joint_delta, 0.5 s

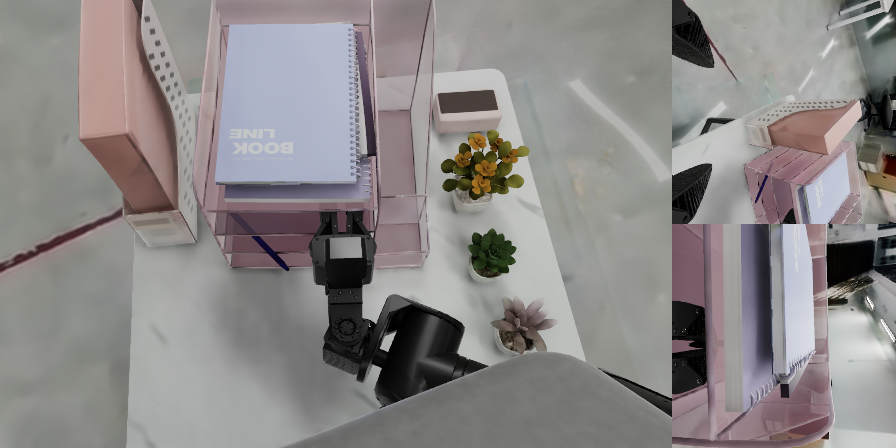R joints -24 -16 66 -88 -31 -5 -64, 536 -18 163, 98 -9 -15, -9 -100 0, 6. L joints 25 26 73 -153 -5 78 -95, 265 448 373, 75 -29 -59, -36 -93 -1, 92. Camera 142 33 885, 41 -4 -91, -11 -99 0

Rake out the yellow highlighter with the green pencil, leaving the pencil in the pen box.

R498430530428475507561494
